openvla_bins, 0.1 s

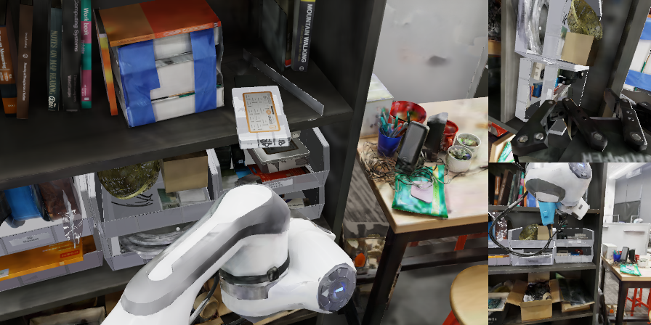R 2 65 953, -36 -29 89, -26 -88 -40, 55. Camera 1013, 0 -74 -67

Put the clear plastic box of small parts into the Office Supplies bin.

133 120 124 137 130 138 157
